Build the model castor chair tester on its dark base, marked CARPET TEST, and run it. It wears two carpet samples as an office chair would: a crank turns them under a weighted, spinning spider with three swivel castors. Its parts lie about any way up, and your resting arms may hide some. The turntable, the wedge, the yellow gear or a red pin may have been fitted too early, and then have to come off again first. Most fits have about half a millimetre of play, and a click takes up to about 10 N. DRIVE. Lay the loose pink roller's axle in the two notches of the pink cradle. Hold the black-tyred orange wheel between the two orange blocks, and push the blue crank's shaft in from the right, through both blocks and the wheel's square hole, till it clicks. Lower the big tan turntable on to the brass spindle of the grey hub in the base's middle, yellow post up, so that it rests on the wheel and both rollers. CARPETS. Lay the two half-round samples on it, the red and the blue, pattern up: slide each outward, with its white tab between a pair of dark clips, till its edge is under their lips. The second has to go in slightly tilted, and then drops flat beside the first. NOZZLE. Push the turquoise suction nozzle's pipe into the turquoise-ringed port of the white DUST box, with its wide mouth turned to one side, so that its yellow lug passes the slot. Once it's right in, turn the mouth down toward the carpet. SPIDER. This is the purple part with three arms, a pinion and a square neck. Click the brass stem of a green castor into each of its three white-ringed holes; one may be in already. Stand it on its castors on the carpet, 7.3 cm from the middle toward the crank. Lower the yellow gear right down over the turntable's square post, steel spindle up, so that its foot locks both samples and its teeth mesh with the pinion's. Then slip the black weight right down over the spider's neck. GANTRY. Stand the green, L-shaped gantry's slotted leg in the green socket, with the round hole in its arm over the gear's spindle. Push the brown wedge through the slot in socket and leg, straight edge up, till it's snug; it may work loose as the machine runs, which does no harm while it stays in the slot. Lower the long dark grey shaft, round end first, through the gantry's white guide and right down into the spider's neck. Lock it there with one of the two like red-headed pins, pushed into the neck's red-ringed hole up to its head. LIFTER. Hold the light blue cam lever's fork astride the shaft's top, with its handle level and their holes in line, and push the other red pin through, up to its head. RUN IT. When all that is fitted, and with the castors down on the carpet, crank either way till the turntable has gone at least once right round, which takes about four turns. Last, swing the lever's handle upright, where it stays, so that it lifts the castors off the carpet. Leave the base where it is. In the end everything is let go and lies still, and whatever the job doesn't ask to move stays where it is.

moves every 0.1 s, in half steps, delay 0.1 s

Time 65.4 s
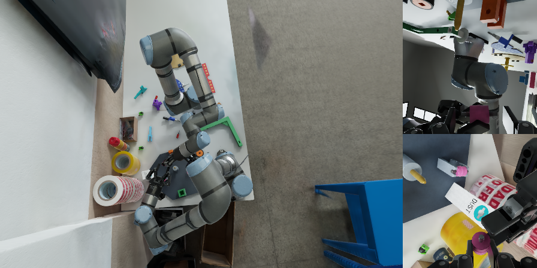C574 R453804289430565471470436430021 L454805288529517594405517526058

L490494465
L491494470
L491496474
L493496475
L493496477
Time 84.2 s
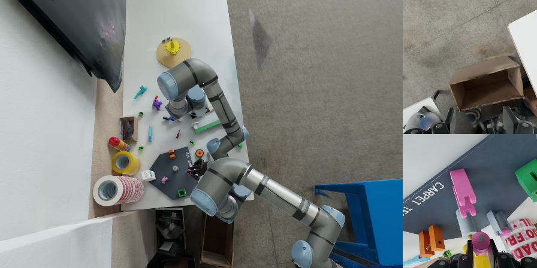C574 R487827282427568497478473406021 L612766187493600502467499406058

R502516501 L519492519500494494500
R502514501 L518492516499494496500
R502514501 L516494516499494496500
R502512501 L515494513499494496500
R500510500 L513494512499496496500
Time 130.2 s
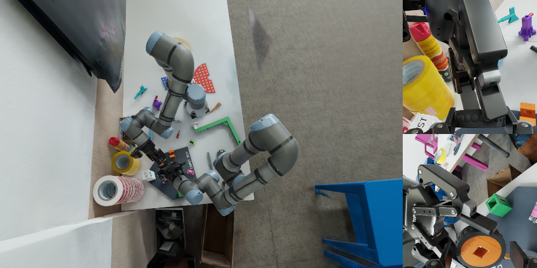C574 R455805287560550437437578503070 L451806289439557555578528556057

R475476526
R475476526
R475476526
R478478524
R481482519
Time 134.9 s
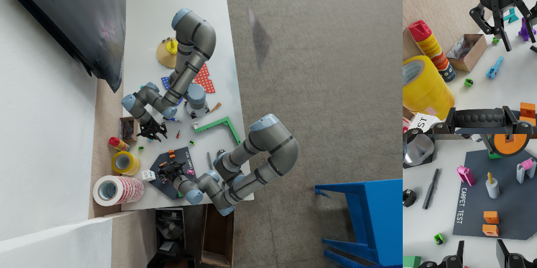C574 R450810326545579459413527458041 L451806289439557555578528556057

R511528545504476514500
R510526543504476514500
R510526543505476512500
R510526543505476512500
R509526545505476512500
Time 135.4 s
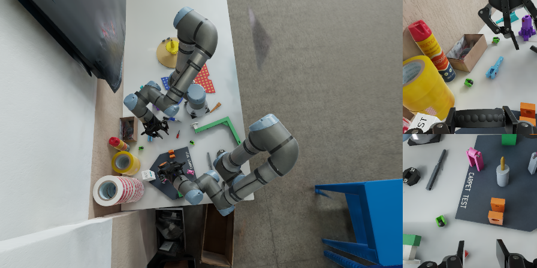C574 R452814332543584466417521448041 L451806289439557555578528556057

R509528545505474512500
R507526544503476511500
R507526544503474509500
R507526544503474509500
R506526546503474509500
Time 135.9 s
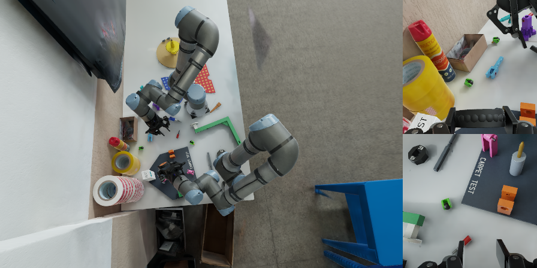C574 R453817338542587472424517438041 L451806289439557555578528556057

R506528546503474509500
R506526546501474509500
R505526545501474509500
R504526547501474509500
R501526549502474507500
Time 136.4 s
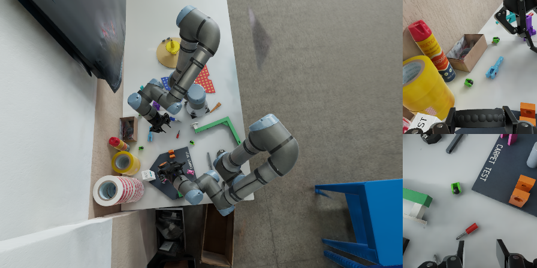C574 R453821345541589479432514428041 L451806289439557555578528556057

R501526549500474506500
R500526548500474506500
R500526548500474506500
R498526547500474506500
R498526547498474506500
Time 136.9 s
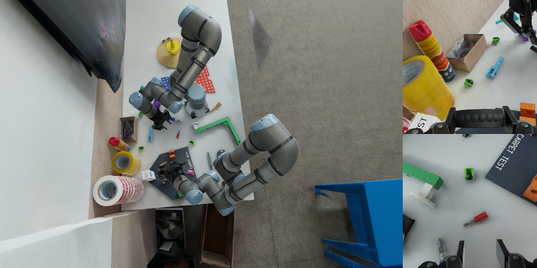C574 R453824351540590483441512420041 L451806289439557555578528556057

R498524547498474506500
R498524547498474506500
R495524549498474506500
R496524547496474505500
R494522546496476505500
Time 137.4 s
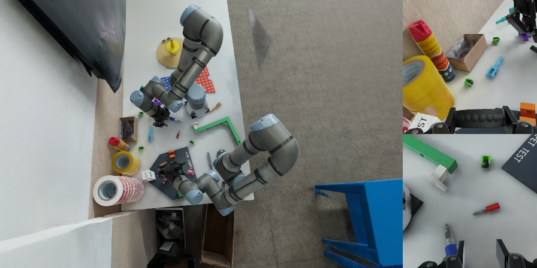C574 R453827358539591488453508412041 L451806289439557555578528556057

R495520542496476505500
R494518540496478505500
R495516536497480503500
R497514530497484503500
R495514528497486501500
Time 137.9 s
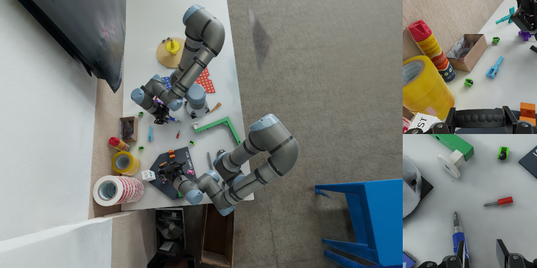C574 R452830364537592490463505407041 L451806289439557555578528556057

R496512526497488501500
R497512524497488501500
R497512522499490502500
R496510520499490502500
R496510520499490502500
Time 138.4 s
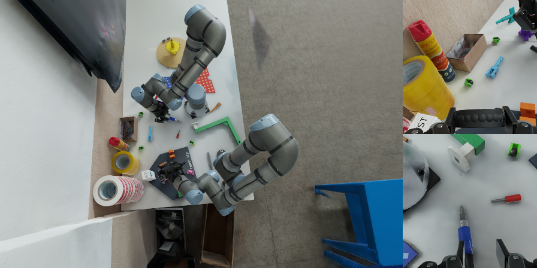C574 R451831367537593491469503405041 L451806289439557555578528556057

R497508518497492501500
R497508516497492501500
R497508516498492499500
R498508514500494500500
R498508514500494500500
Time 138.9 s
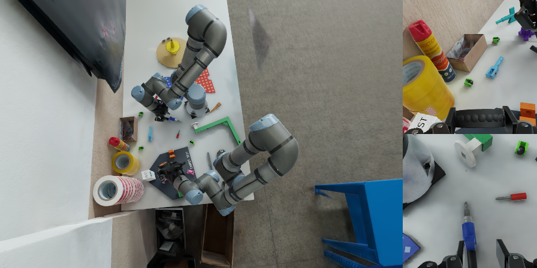C574 R450832369536593491473501404041 L451806289439557555578528556057

R498508512
R500506513500494500500
R501506511
R499506510
R499506510500496500500
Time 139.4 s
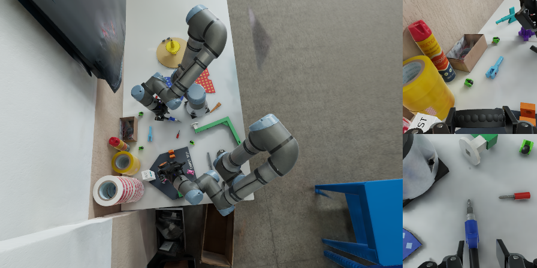C574 R450833371536593492476501403041 L451806289439557555578528556057

R499506510500496500500
R498506512500496500500
R498506512500494500500
R498506512
R501506511
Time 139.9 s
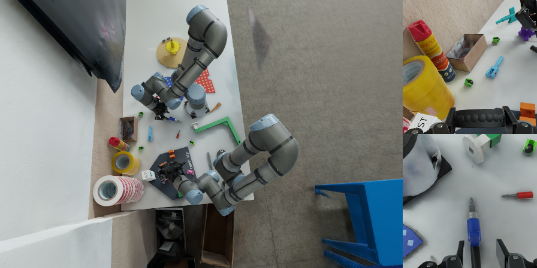C574 R449833372536593492477500403041 L451806289439557555578528556057

R501506509
R502504507
R503504505
R503504505
R503504503
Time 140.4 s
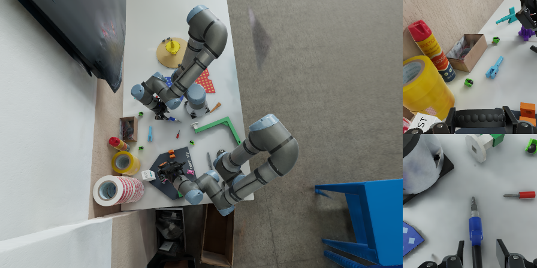C574 R449834372536593492479500402041 L451806289439557555578528556057

R501504503
hold
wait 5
R504510499497500501500
R509520499
R513532498497498501500
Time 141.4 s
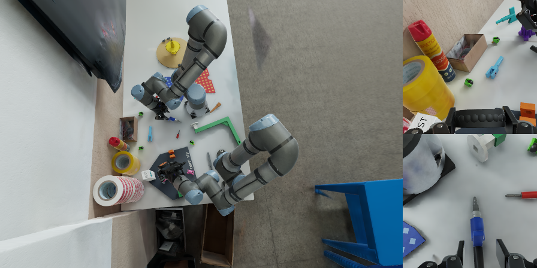C574 R449835373536593493479500402041 L451806289439557555578528556057

R516536495
R514534494
R514534496
R514534496
R514532496
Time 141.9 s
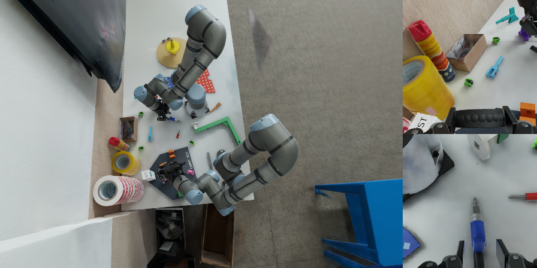C574 R451840373536593492480499402041 L451806289439557555578528556057

R514530496499498502500
R511528497
R511526497
R509520499
R507518498
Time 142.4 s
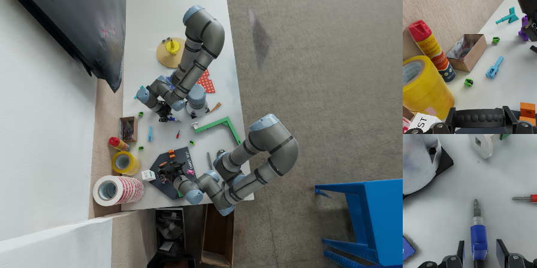C574 R453844372535593492481499402041 L451806289439557555578528556057

R507516498
R507516498
R507516498
R507516498
R507514498
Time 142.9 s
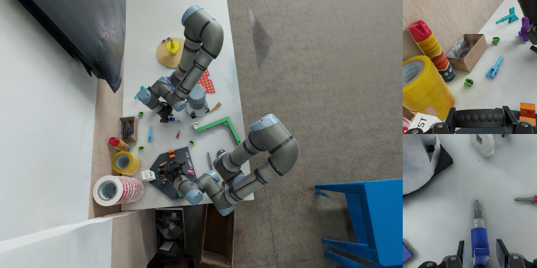C574 R454847372535593492481499402041 L451806289439557555578528556057

R505512497
R505510497
R505510497
R504510499
R504508499
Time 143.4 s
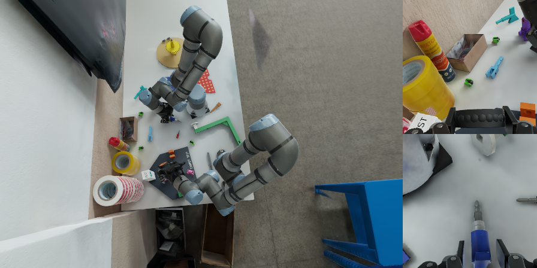C574 R455848372535593492481499402041 L451806289439557555578528556057

R504508499
R504506499
R504508499
R503508497
R503508497
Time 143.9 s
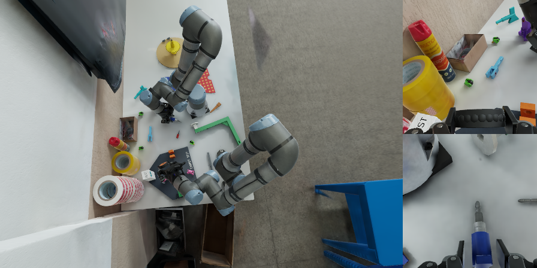C574 R455850372535593492481499402041 L451806289439557555578528556057

R503508497
R504508499
R504506499
R504506499
R503504499
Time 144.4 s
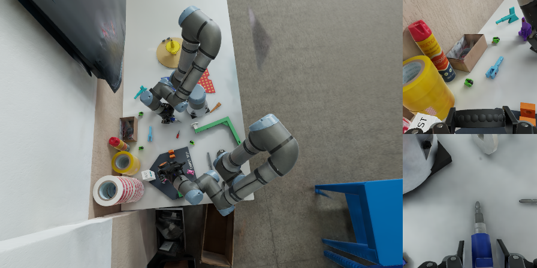C574 R456851372535593492481499402041 L451806289439557555578528556057

hold
R501500498500500500460
R501500498500500500460
R501500498500500500460
hold
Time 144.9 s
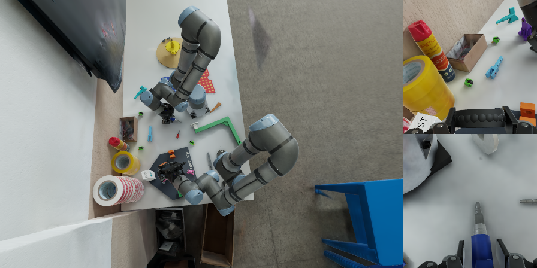C574 R456851372535593492481499402041 L451806289439557555578528556057

R500500500500500500468
R500500500500500500477
R500500500500500500477
R500500500500500500477
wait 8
R500488500
R500476500
R500464500
R499454497
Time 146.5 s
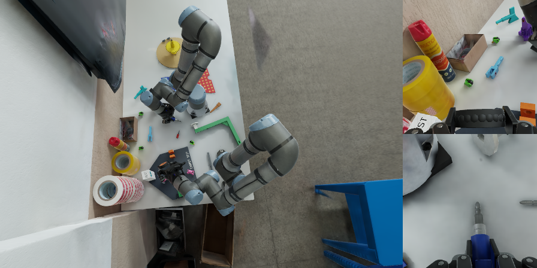C574 R456850372535593493481499402023 L451806289439557555578528556057

R499454497
R498454493502504501490
R496454486503508499490
R495454482504512499490
R494454479504514499490
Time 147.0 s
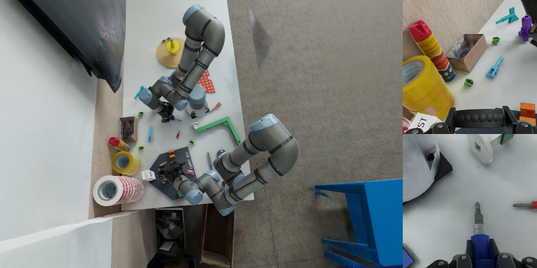C574 R456845371535593493480500402023 L451806289439557555578528556057

R493454477504516499490
R494462479504514499490
R495464475504516499490
R496468472504520499490
R496468467504522499490
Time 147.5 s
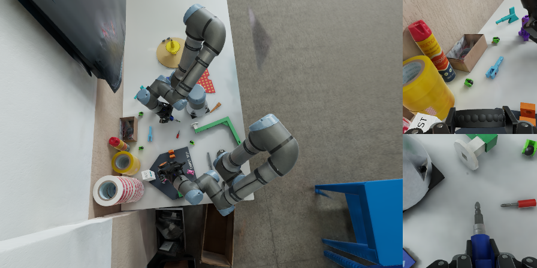C574 R455838368535593492472503404023 L451806289439557555578528556057

R495466463504526499490
R496470467504524499490
R498470466504526499490
R501470465504528501490
R503468463504530501490
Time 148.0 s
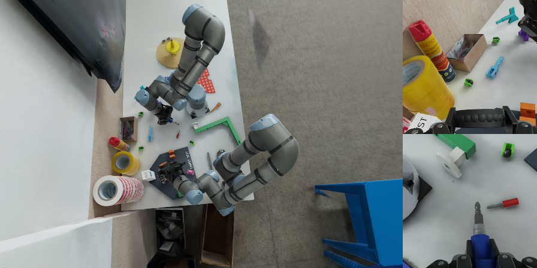C574 R455834363535593490460505408023 L451806289439557555578528556057

R504470466503530503490
R508470463501534503490
R510472461499536504490
R512472462497540503490
R515478459493544502490
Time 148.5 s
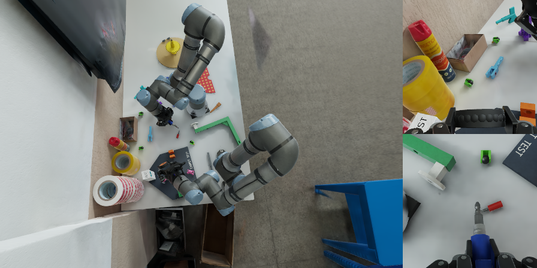C574 R456829358532594486445506416023 L451806289439557555578528556057

R518482457489548501490
R515488465489542501490
R513496464485544495490
R511502464482546492490
R508506467483542488490 L501508509497502495490
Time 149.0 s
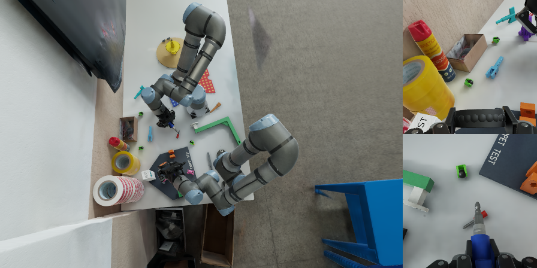C574 R458827352527593475428502431023 L451806289439557555578528556057

R503510471485536489490 L503516516495506490490
R499512477487530488490 L507524525492508487490
R498512480487524488490 L507530530490510484490
R497514482489522488490 L509534532489510482490
R496510486490516491490 L508528528492508485490
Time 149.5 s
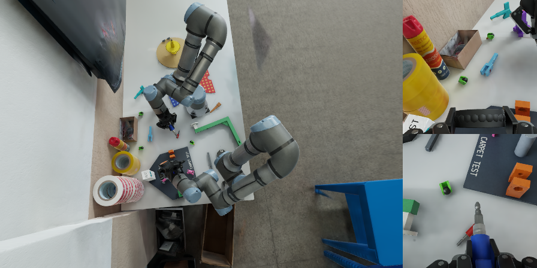C574 R459829348527589463416502445023 L452808292444561555581526553057

R494512486491516489490 L507530530490510484490
R492514485491516489490 L507530530490510484490
R490516484492516487490 L507532532491510482490
R490518484492516487490 L509534532491512481490
R488518484490516484490 L508534534490512480490
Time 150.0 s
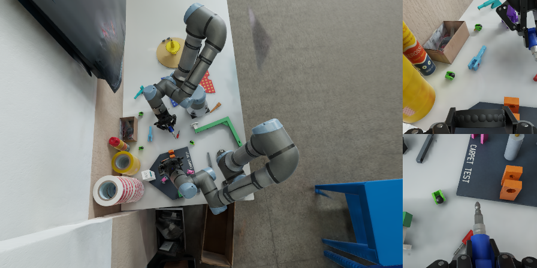C574 R458831345528585456412505452023 L453813296452569555585521548057

R490516486492514487490 L508528528492510485490
R490516486492514487490 L507528530490510484490
R488518486492514485490 L507530530490510484490
R486520485492514485490 L509532532491510482490
R484520484493514483490 L509534532489510482490
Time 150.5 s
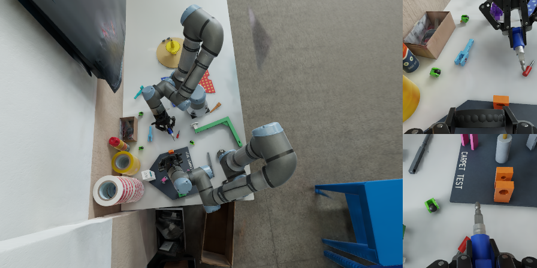C574 R456833343531581450409509459023 L454818301462575554589516542057

R482522484493514483490 L510536535490510480490
R485518487494512486490 L508530528492508485490
R483518486494512486490 L508530528492510485490
R484518484494510486490 L508530528492508485490
R484520484494510486490 L507530525492510485490
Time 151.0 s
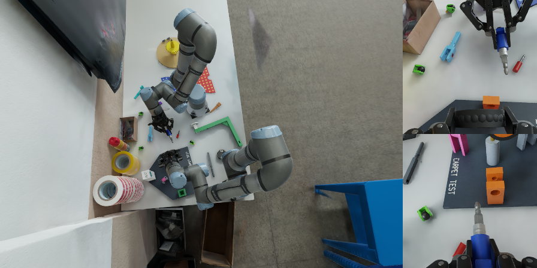C574 R454836341534576445408515464023 L455822306471581552592510537057

R484518484494510486490 L507530525492508485490
R484516484494510486490 L507528523492508487490
R486516485493510487490 L505526523493508487490
R485514487495508488490 L506524521493506489490
R487512488495508490490 L505522518495506490490
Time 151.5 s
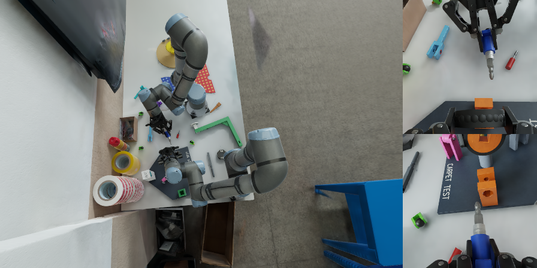C574 R452839339537572441408522469023 L456827309479584549595504532057

R488510490496506492490 L504518514496504492490
R493510489497504495490 L503518511498504493490
R495510488 L502516507
R497510489 L503516505
R497510489 L501516503
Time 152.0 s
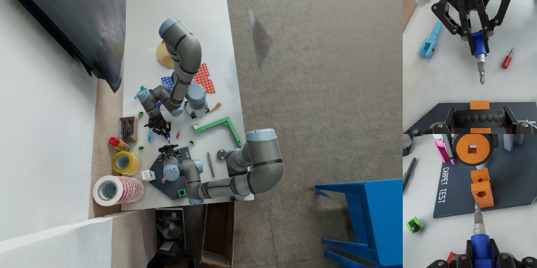C574 R451841337538570439408525471023 L457829311484586548595501530057

R499510489499502497490 L501516503
R499510489 L501516503
R501510490 L501514503
R500508492 L501514503498500499490
R500508492 L501512503
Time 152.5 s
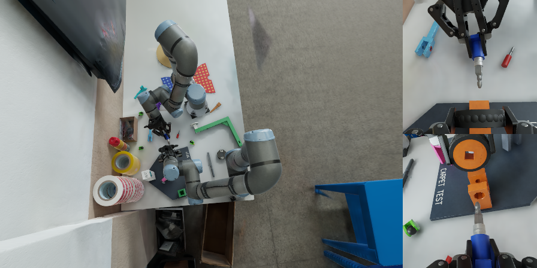C574 R451843336538569439408525471023 L457832312484586548595501530057

R502506494 L501512503
R502506494 L501510503
R502506494 L502510501
R502506494 L502510501
R500506494 L502510501499502497490
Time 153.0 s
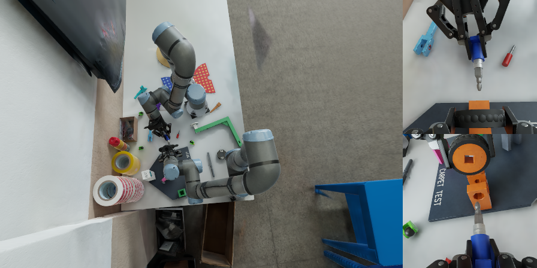C574 R451844335538569438408526471023 L457833312484586548595501530057

R500506494 L502510501
R500506494 L501510503
R500506494501500498490 L499508502
R500506494 L499508502
R499506496 L499508502
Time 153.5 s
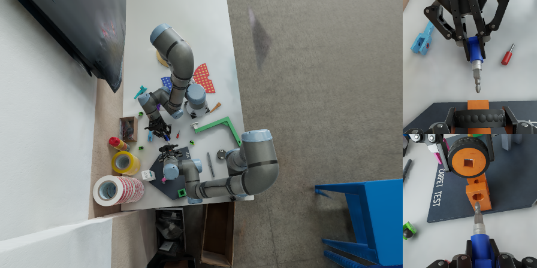C574 R451845334538569438408526471023 L457834312485587547596500529057

R499504496 L500506500
R499502496
hold
hold
hold
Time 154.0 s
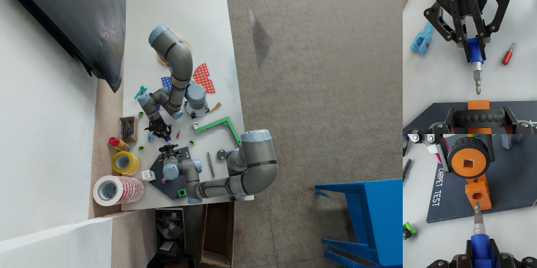C574 R451845333539569439408527472023 L457835312485587547596500529057

hold
L500502500
L500504500
L500506500
L500506500
L499506502
L499506502
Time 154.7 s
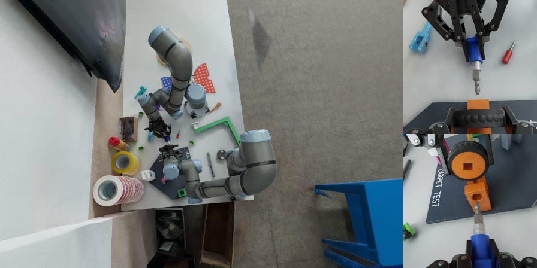C574 R451845333539569438408526472023 L457836312486587547596500529057

L499506502
L501508503
L502506501
L502506501
L500506500
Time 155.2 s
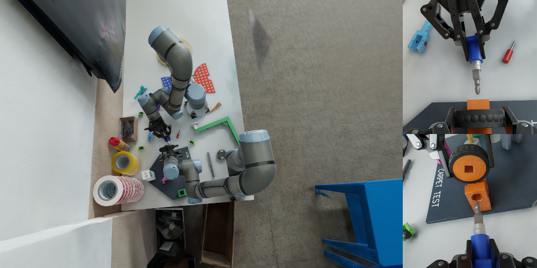C574 R451845333539569438408526472023 L457837312486587547596500529057

L500506500
L500506500
L500506500
L500506500
L500506500
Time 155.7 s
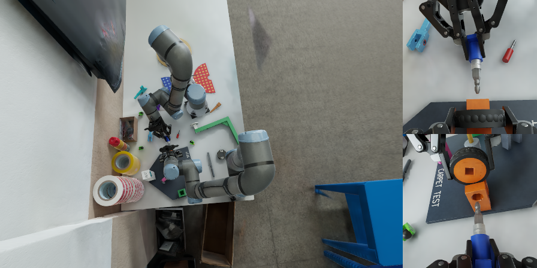C574 R451845333539569439408527472023 L457838312486587547596500529057

L500508500
L500508500
L500508500
L500508500
L500508500
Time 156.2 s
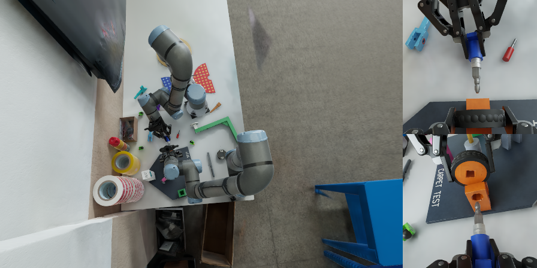C574 R451845333539569439408527472023 L458839312486587547596500529057

L500506500
L500508500
L500508500
L500508500
L500506500
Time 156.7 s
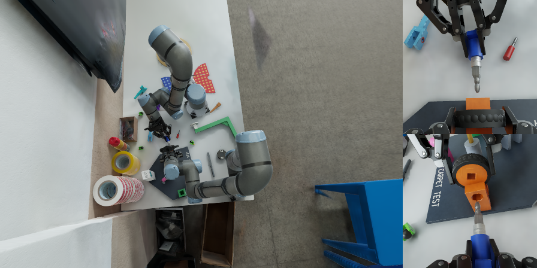C574 R451845333539569439408527472023 L458840312486587547596500529057

L500506500
L500506500
L498508499
L498508499
L500508500
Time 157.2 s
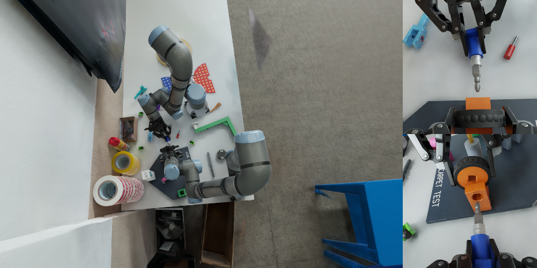C574 R451845333539569439408527472023 L458841312486587547596500529057

L500508500
L500508500
L500506500
L500506500
L500506500
